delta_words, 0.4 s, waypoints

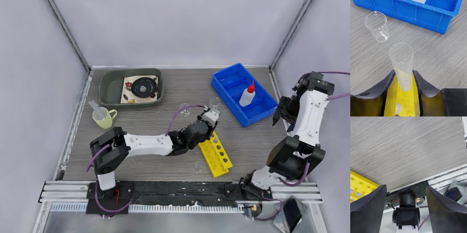R 423 744 394, 7 99 14, 88 0 -48, 54. L 143 794 434, 61 29 74, 77 2 -64, 18. Camera 951, -2 86 51, 100 2 0

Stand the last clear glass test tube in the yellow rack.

R right 0 tipaway 0 open 1 L right 1 down 21 tipaway 0 close 18
